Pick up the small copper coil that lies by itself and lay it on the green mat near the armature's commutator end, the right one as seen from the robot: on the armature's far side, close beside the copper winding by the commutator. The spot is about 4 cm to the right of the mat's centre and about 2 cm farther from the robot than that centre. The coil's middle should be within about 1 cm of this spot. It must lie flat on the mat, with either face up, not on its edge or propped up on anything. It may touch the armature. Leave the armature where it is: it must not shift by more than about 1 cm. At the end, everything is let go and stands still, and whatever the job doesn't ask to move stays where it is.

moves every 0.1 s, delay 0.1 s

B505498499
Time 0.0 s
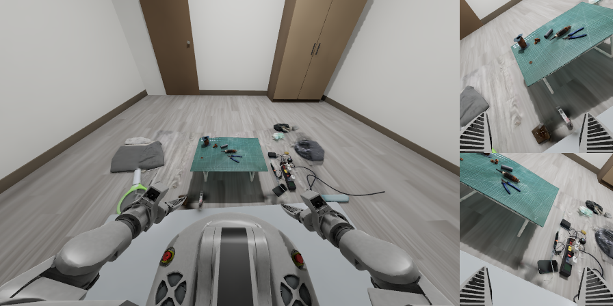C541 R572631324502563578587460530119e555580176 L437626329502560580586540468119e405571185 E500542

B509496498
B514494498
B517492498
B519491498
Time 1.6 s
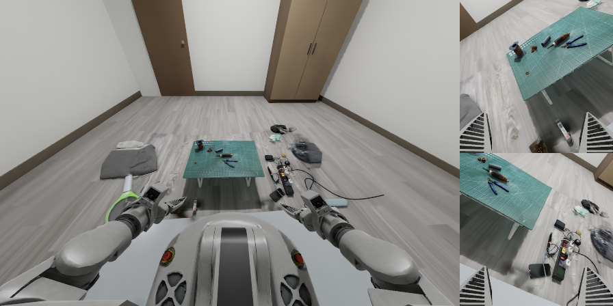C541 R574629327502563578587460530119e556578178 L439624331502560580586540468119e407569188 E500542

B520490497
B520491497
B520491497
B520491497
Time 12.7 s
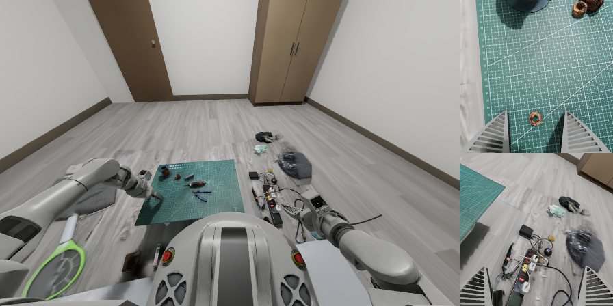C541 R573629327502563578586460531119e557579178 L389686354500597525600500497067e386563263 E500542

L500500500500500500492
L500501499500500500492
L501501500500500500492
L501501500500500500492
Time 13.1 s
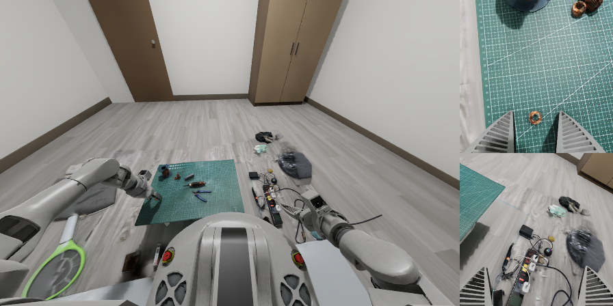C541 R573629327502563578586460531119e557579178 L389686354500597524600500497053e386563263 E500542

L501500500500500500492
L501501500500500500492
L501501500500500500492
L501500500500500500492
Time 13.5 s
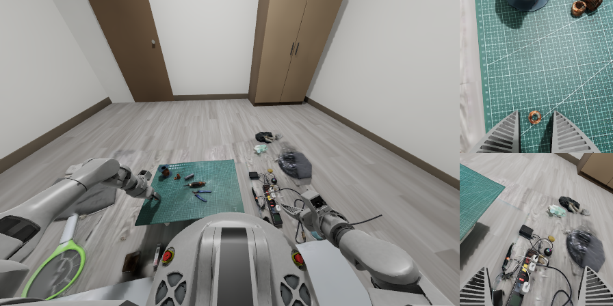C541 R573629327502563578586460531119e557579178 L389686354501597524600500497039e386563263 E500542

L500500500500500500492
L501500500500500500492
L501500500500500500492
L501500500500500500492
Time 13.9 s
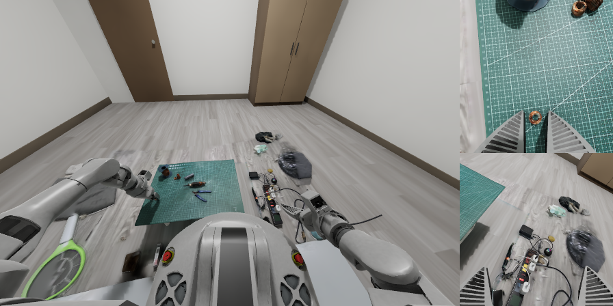C541 R573629327502563578586460531119e557579178 L389686354500597524600501497026e386563263 E500542

L501500499500500499492
L501501499500500499492
L500500500500500500493
L499500501500500500494
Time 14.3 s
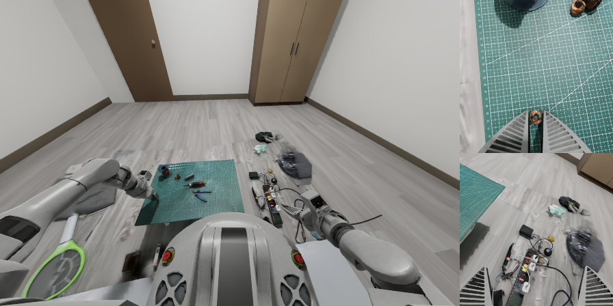C541 R573629327502563578586460531119e557579178 L389686353501597524600500497015e386563263 E500542

L500500501500500500495
L500500501500500500495
L499500500500500500506
hold
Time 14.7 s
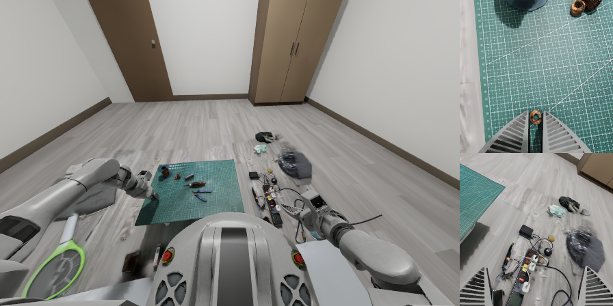C541 R573629327502563578586460531119e557579178 L389686353501597524600500497015e386563263 E500542

L500500500500500500514
L500500500500500500513
L500500500500500500508
hold
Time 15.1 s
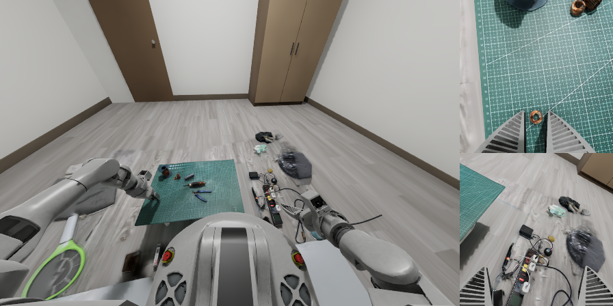C541 R573629327502563578586460531119e557579178 L389686353501597524600500497026e386563263 E500542

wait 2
L500499502
L500498503501499500500
L500499504
L502501503501499499500
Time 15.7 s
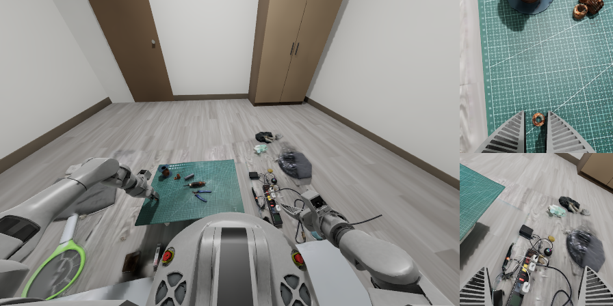C541 R573629327502563578586460531119e557579178 L388685354500597525600501498026e386563263 E500542

L503502502e497492502
L502501501e497491503
L495498503
L497499502
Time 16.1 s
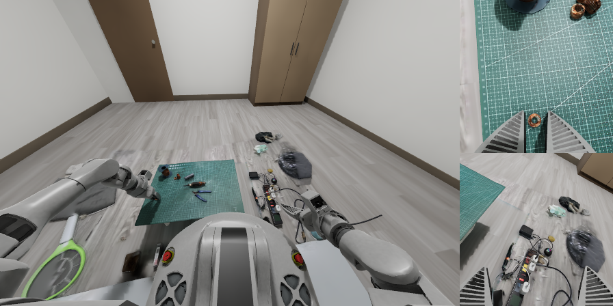C541 R573629327502563578586460531119e557579178 L389686355501597525600499498026e385561264 E500542

hold
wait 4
L500500500500500500495
L501500500500500500495
L501500500500500500492
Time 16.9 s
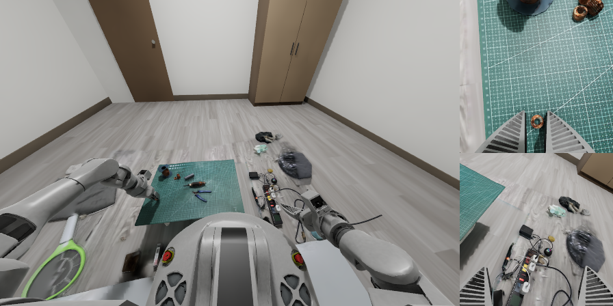C541 R573629327502563578586460531119e557579178 L389686355501597526600500498023e385561264 E500542

L501500500500500500492
L501501500500500500492
L501501500500500500493
L500500500500500500495
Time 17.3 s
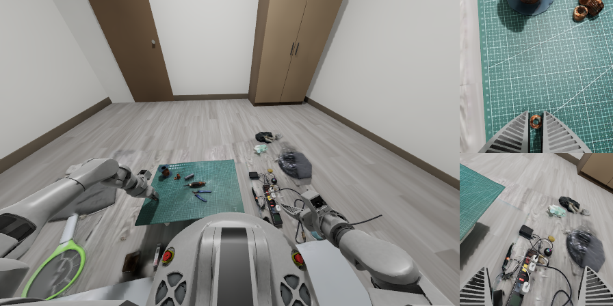C541 R573629327502563578586460531119e557579178 L389686355501597526600500499015e385561264 E500542

L501500500500501500495
L501497500500501500506
L500492500
L499488500
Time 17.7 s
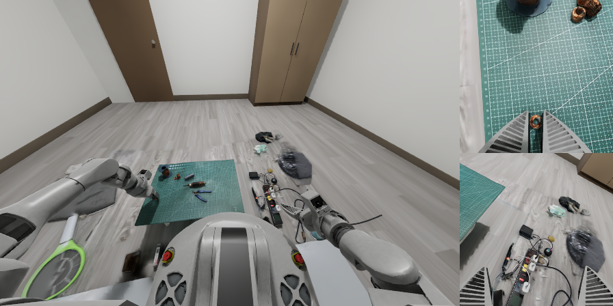C541 R573629327502563578586460531119e557579178 L389685356501596526600500498015e385560264 E500542

L499487497e494485500
L499487496e494483500
L494484502
L496484503
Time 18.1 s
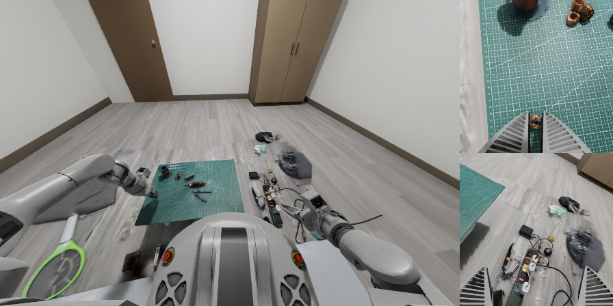C541 R573629327502563578586460531119e557579178 L389680355501597526600499498015e383556264 E500542

L499485499
L499486497
L499488496e496485500
L499494496e497488501
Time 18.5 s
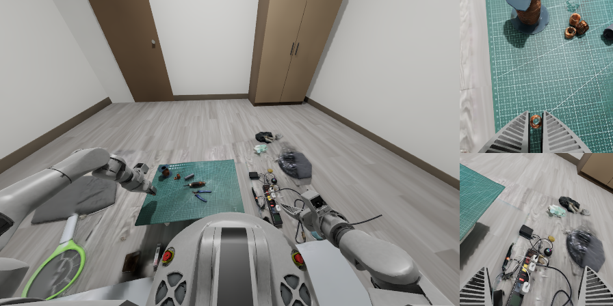C541 R573629327502563578586460531119e557579178 L390674355501597526600499498015e382553263 E500542

L494495503
L498498503
L499499502
hold
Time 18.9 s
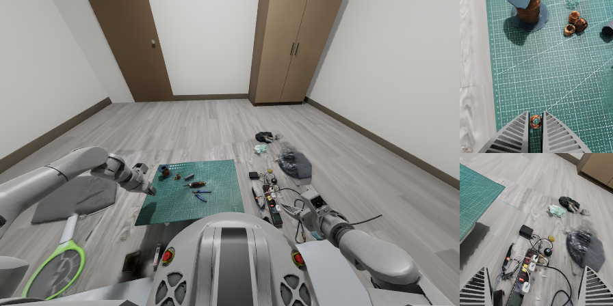C541 R573629327502563578586460531119e557579178 L389673355501597526600499498015e382551264 E500542

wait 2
L504501503501499500500e501502501
L518506510501499498500e503506507
L540511519502499496500e508511516
L557510531503498495500e513514525
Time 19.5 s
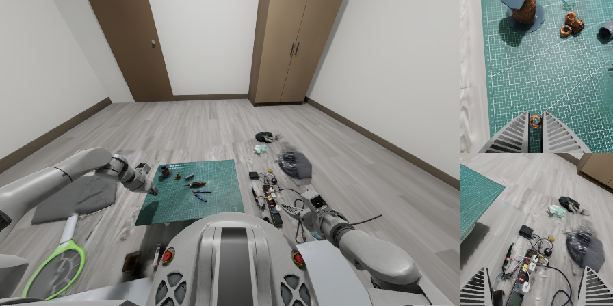C541 R573629327502563578586460531119e557579178 L394675357502596526600499498015e383553266 E500542

L569506539503497495500e517515533
L577501543503497495500e522512539
L579495544503498496500e526508543
L576490540502498499500e529502545
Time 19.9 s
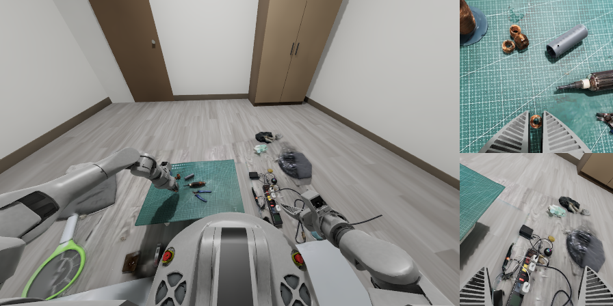C541 R573629327502563578586460531119e557579178 L421680368506596527600493502015e390558278 E500542

L568485533501498501500e530497544
L556482528500499503500e529492540
L542482521500499504500e527490534
L530484516500500504500e521490526
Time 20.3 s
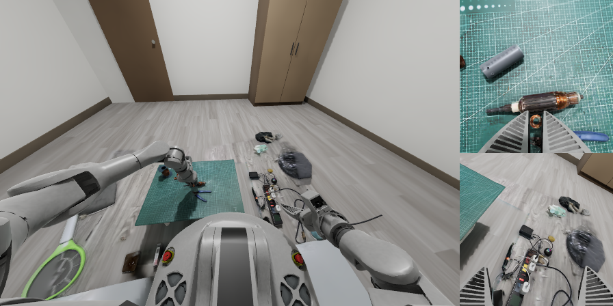C541 R573629327502563578586460531119e557579178 L446678376502597526600497503015e401557294 E500542

L516488511e513493516
L507493506e506496507
L502498502
hold
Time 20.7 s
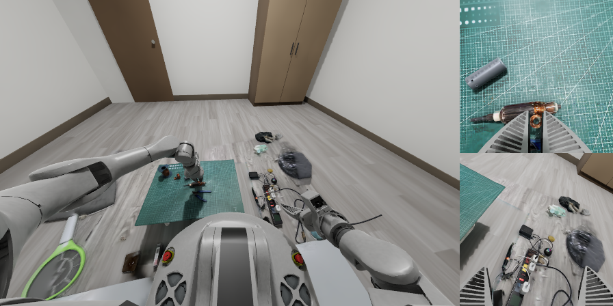C541 R573629327502563578586460531119e557579178 L452674380500596526600499503015e406555299 E500542

hold
hold
hold
hold
hold
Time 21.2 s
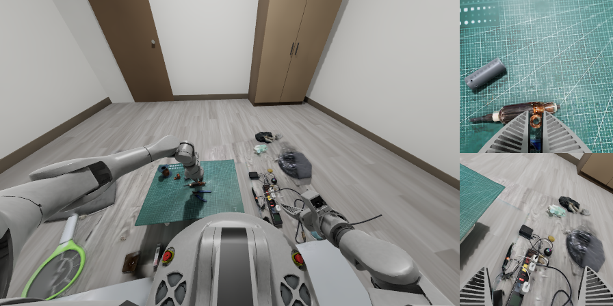C541 R573629327502563578586460531119e557579178 L452674380500596526600499503015e406555300 E500542

L500501505
L499501511499499501500
L500500510
L501500511
L500502513
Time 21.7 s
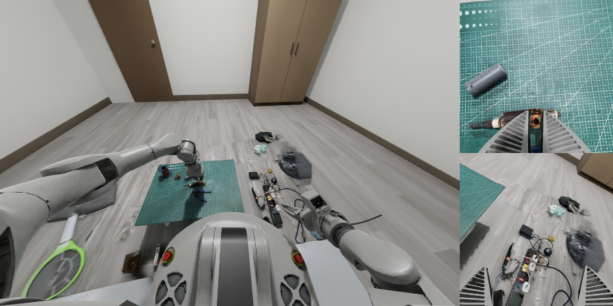C541 R573629327502563578586460531119e557579178 L452674383499597525600500505015e409554303 E500542

L500501509e508491510
L501503508e508491510
L500501514
L500501511
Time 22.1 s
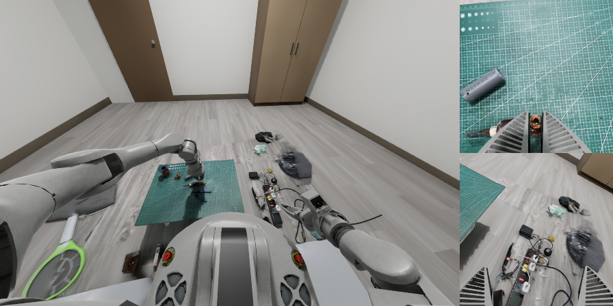C541 R573629327502563578586460531119e557579178 L452676386499597525600500504015e413552306 E500542

L500505506
L500508504
L500508503
L500505502
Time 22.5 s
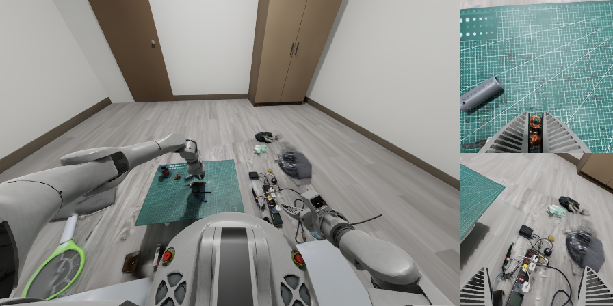C541 R573629327502563578586460531119e557579178 L452678389499597525600500505015e416552308 E500542

L500505501
L499506501
L499507500
L499506500
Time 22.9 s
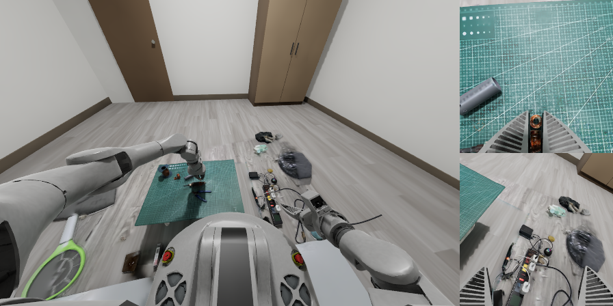C541 R573629327502563578586460531119e557579178 L452680390499597525600500505015e418552308 E500542

L500505500
L500506499e503497503
L499506499
L500502503
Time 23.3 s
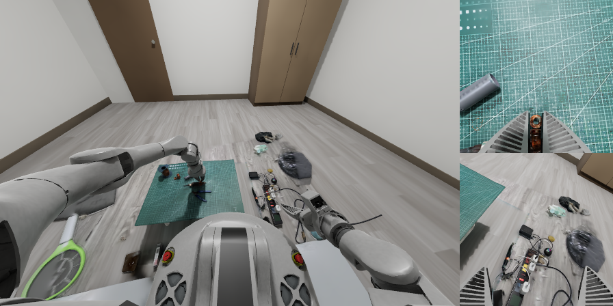C541 R573629327502563578586460531119e557579178 L452683389498597525600501504015e419552309 E500542

L500503502
L501503500
L500504499
L499505498
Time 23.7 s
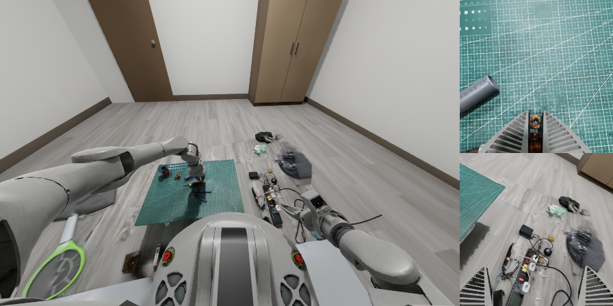C541 R573629327502563578586460531119e557579178 L452683390499597525600500505015e420552309 E500542

L499507498
L499506498
L499505497
L499506496
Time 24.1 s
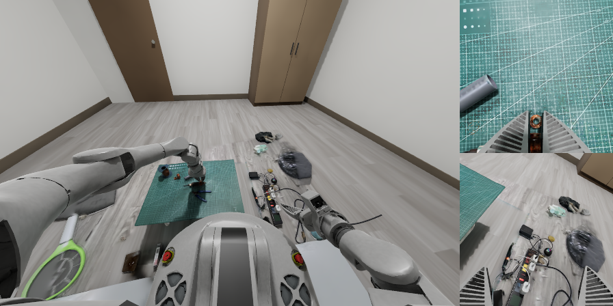C541 R573629327502563578586460531119e557579178 L452685389499597525600500505015e420553309 E500542

L500505497
L500503498
L500502499
L500502499
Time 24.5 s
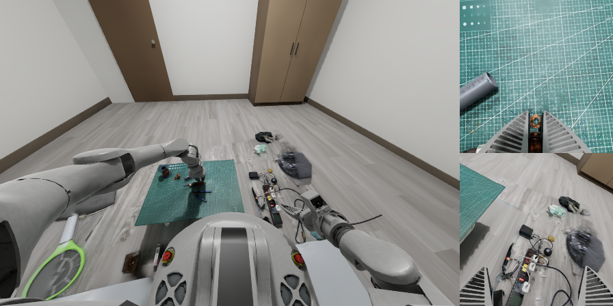C541 R573629327502563578586460531119e557579178 L452685389499597525600500505015e420553309 E500542

L500502498
L500502498
hold
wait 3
L500500500500500500514
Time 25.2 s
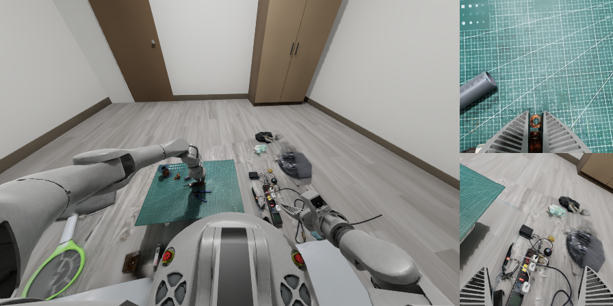C541 R573629327502563578586460531119e557579178 L452686389499597525600500504015e420553309 E500542

L500500500500500500509
hold
hold
hold
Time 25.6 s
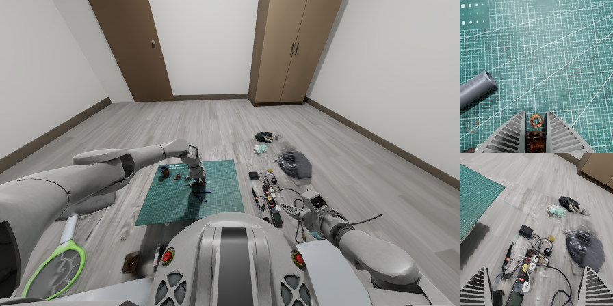C541 R573629327502563578586460531119e557579178 L452686388499597525600500504024e420553309 E500542

hold
L500495502
L499490503
L500486503
L501484502
L502485501
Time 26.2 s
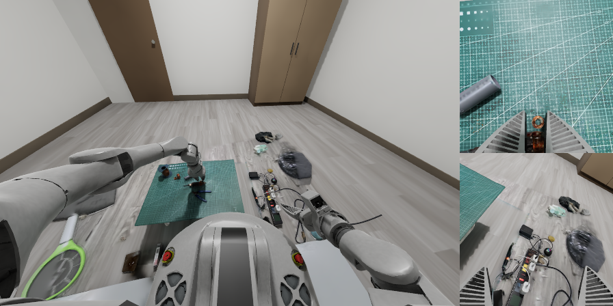C541 R573629327502563578586460531119e557579178 L452683389498597526600501504024e418552309 E500542

L501485499500500500526
L502485498500500500526
L501484498499500499514
L501484497499500499513
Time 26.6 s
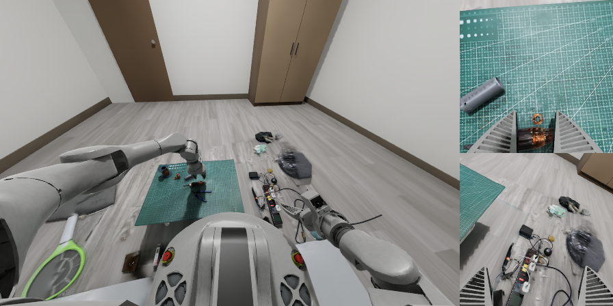C541 R573629327502563578586460531119e557579178 L452677389498597526600501504048e415550308 E500542

L501484496500500500511
L502487495500500500506
L502493498e496491501
L501497500e499492502
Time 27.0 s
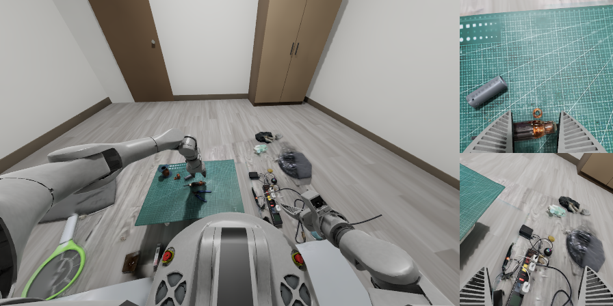C541 R573629327502563578586460531119e557579178 L452672387498597525600501504059e412548307 E500542

L501495505
L502497503
L502498501
L502498501
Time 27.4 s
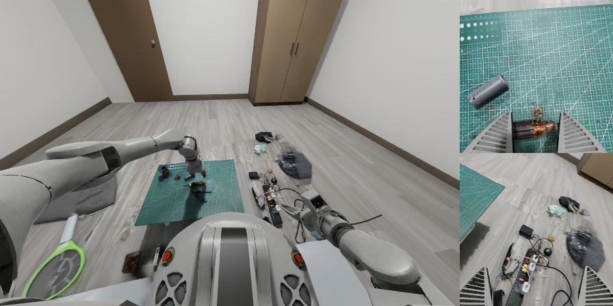C541 R573629327502563578586460531119e557579178 L452672387498597525600501504059e412547307 E500542

hold
hold
hold
hold
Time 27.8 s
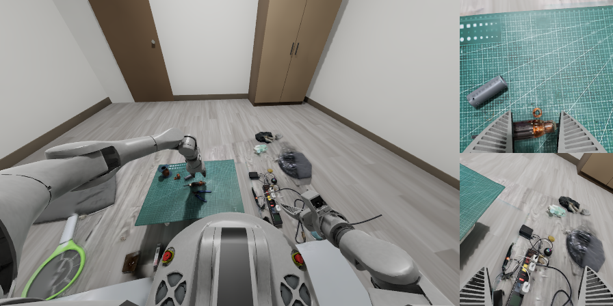C541 R573629327502563578586460531119e557579178 L452671387498597525600501505059e412547308 E500542

hold
hold
hold
hold
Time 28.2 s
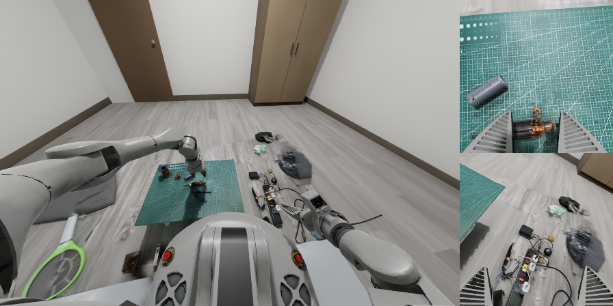C541 R573629327502563578586460531119e557579178 L452671387498597525600501505059e412547308 E500542

hold
hold
hold
hold
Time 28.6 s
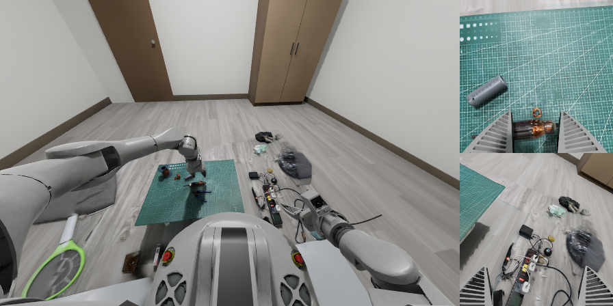C541 R573629327502563578586460531119e557579178 L452671387498597525600501505059e412547308 E500542

hold
hold
hold
hold
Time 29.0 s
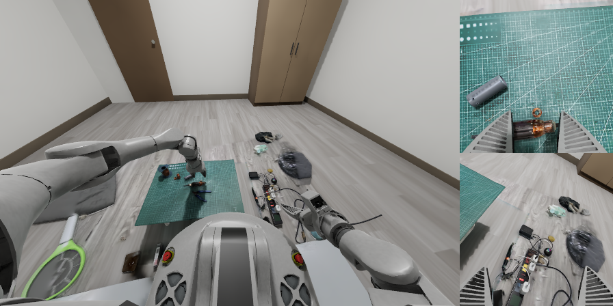C541 R573629327502563578586460531119e557579178 L452671387498597525600501505059e412547308 E500542

done
